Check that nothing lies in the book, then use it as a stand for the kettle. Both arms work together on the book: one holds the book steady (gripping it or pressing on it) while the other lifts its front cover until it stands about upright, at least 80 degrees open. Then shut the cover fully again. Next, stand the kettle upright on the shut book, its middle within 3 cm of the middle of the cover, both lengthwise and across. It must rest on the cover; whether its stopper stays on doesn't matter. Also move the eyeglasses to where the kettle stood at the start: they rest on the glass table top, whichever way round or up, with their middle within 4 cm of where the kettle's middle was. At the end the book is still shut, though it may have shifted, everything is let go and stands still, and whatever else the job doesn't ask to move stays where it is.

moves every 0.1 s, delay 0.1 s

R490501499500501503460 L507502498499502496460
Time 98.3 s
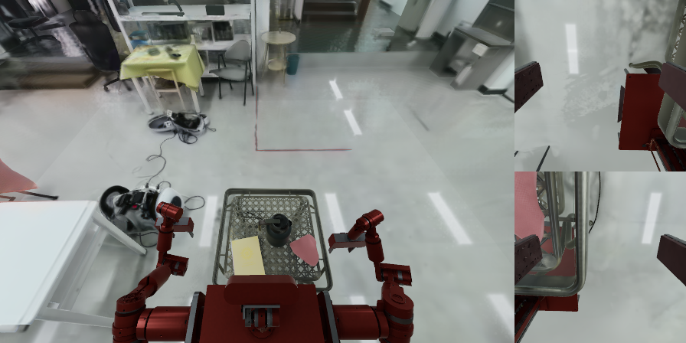C550 R604769342499600500600501505094e633741308 L398767361500600500600500502094e395741318

R480502499501501506460 L513505494498503494460
R471504498501501509460 L521508492498505490460
R464505498500502511474e495507494 L526509491497506487460
R454506497501503514487e492510491 L528510490496506486460
R447507496502503517495 L530511489496507486470
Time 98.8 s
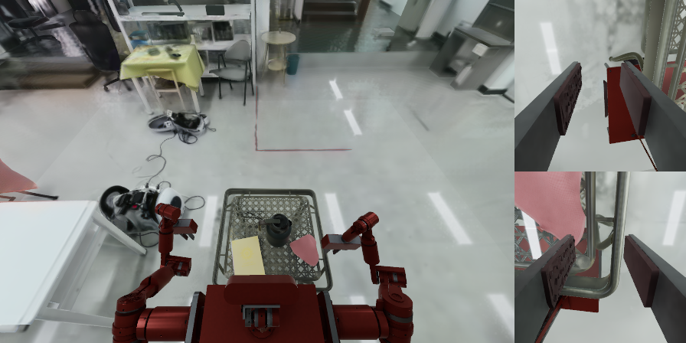C550 R586772340481598502598519500036e627746304 L410771359520598496598480493014e399743316

R444508495501503518500 L531511487496508485487
R444508495501503517500 L531511485496507485500e503509488
R444508495501503517500 L532511483497507486500e502511486
R444508495501503518500 L533511481497507485500
R444507496501504518500 L533511479496507486500
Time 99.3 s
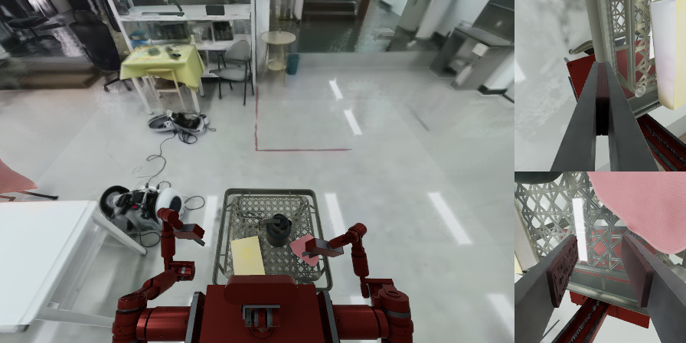C550 R555777338450586506586551495035e616756291 L429776351546587486586452482000e404748310

R444508495501504517500 L532512478496507487500
R444507494501503517500 L532512476497507487500e503513480
R444507495501503517500 L531511474497506487500e500513478
R452506495500503515500 L530511475497506488500
R460505496500502513500 L528510476497506489500
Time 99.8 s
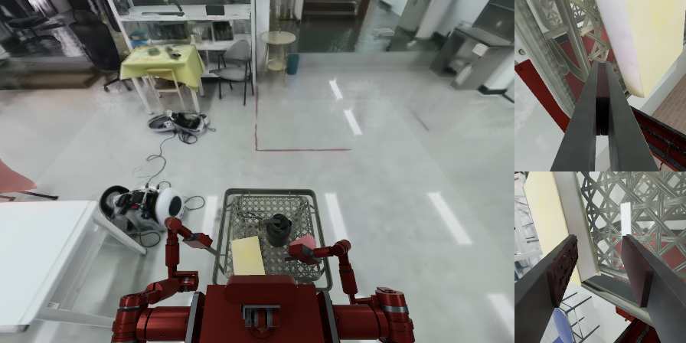C550 R526780335426567512566575491035e604763274 L447782340564572475568431475000e408754301

R469504498501502510500 L522508480497505491500
R475503498501502508500 L516507485498504493500
R487501499500501504500 L507505491499502497500e495504492
R498500500 L500502496e492502496
L498501498
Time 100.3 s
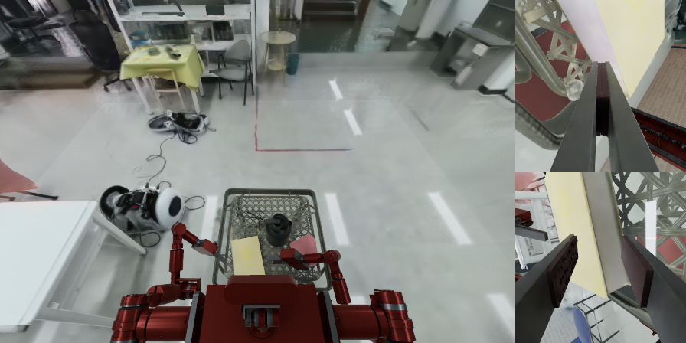C550 R516782334419558514557582489035e598764266 L455784334571564469558423474000e410757295

L498501498
L498502499
L498502499
L498501499
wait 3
R495503500 L508510495
R490506500 L516519490
R488507500 L517520489
R488508500 L516519489
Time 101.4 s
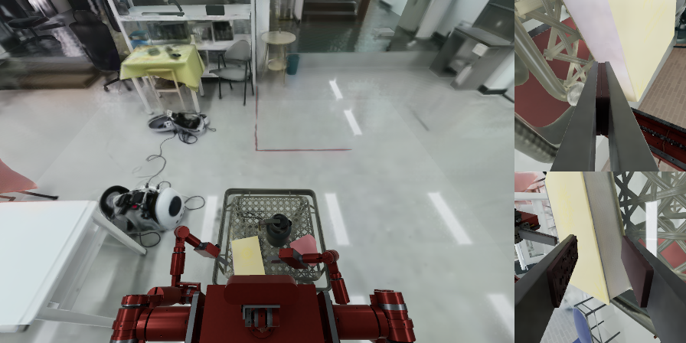C550 R513784335419557514556582490035e596764266 L460790330570564469559423474000e410759291

R489508500 L512513493e494504489
R489507499 L508508496e490503494
R488507499 L506506497
R488508500 L506505498
R494504500 L504502499
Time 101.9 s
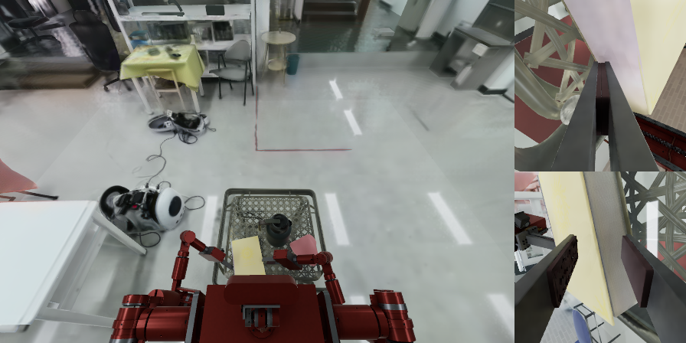C550 R506788335419557514556582490035e593764265 L464795328570564469559424474000e410760287

hold
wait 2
R499501500
R498500499
R497500499
R497501500
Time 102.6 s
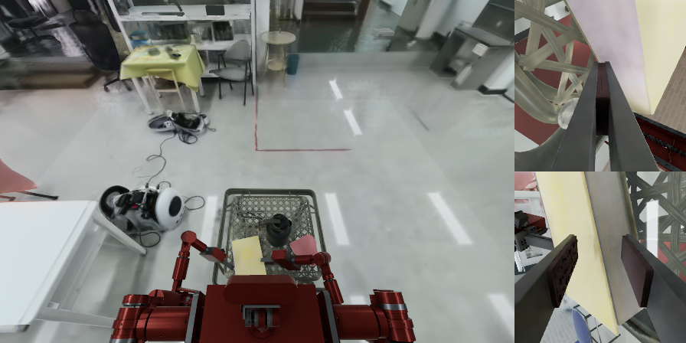C550 R505788334419557514556582490035e592764265 L465795328570564469559423474000e410760287

R498500500
R498500499
R498500499
R497500500
R497500500
